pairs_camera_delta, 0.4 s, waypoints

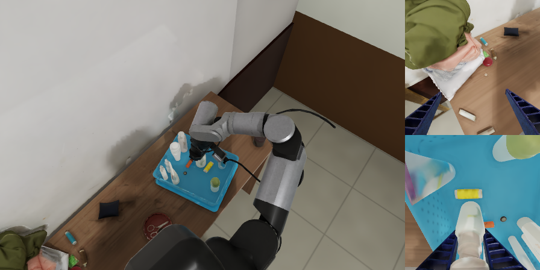R -10 90 1087, 2 50 87, -59 71 -39, 38. L -471 577 668, -25 -37 89, 94 -29 15, 103. Camera 1063, -2 -50 -87

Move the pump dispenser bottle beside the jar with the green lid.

R: position x=-1 y=-18 z=-32 rotation rx=+0.0 ry=+0.1 rz=+0.2 grip=-6
